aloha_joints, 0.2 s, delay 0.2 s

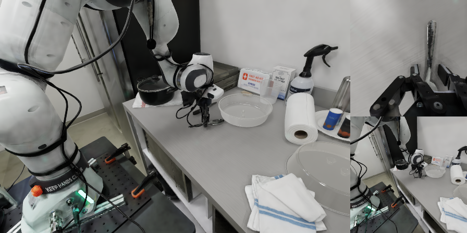R joints -1 40 -2 -115 -1 156 40, 589 -24 16, -1 0 -100, 66 75 -1, 37. Camera 35 -474 540, 53 65 -55, 72 -69 -12
[-0.015, 0.702, -0.032, -2.009, -0.018, 2.722, 0.696, 0.44]

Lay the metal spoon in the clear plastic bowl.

[-0.024, 0.697, -0.026, -2.010, -0.010, 2.719, 0.687, 0.00]
